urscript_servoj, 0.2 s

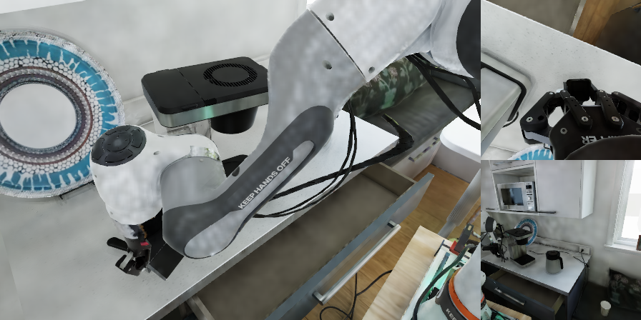R joints 4 24 36 -115 -33 137 45, 509 362 240, 17 -5 -99, -24 97 -9, 44. Camera 127 490 810, 54 -54 -64, -71 -70 0
servoj([0.0634, 0.4128, 0.6221, -2.0087, -0.5705, 2.3874, 0.7898])
rq_move(128)

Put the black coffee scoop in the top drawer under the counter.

servoj([0.0692, 0.3356, 0.6331, -2.0867, -0.4828, 2.3789, 1.0012])
rq_move(246)
